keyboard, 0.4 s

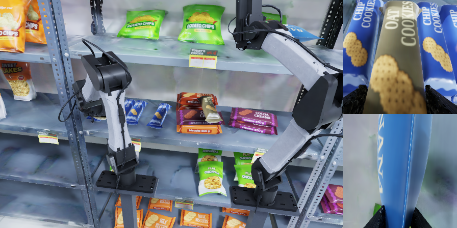R 320 153 862, 57 13 81, 1 99 -16, 23. L -299 542 963, 12 56 82, 99 -5 -11, 55. Camera 636, 2 50 87, 100 -3 0

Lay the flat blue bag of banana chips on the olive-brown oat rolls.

R> x23 L> r1 x40
